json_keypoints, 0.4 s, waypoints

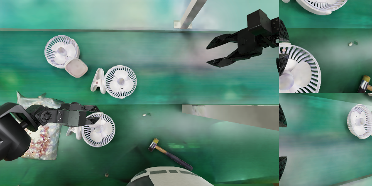R 465 -195 194, -3 55 -84, 100 -4 -6, 51. L 231 252 77, -6 -54 -84, -100 9 2, 20. Camera 278 92 782, 7 -3 -100, 0 -100 3
{"right": {"points": [468.3, -260.1, 294.6, 429.2, -193.3, 196.2, 500.3, -195.8, 192.0]}, "left": {"points": [238.7, 316.8, 178.1, 211.1, 253.9, 77.6, 251.3, 250.5, 76.9]}}

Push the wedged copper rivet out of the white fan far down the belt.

{"right": {"points": [468.7, -260.3, 295.5, 429.4, -193.5, 197.0, 501.6, -196.3, 192.9]}, "left": {"points": [242.8, 317.9, 177.5, 216.5, 254.7, 77.1, 255.3, 251.7, 76.3]}}
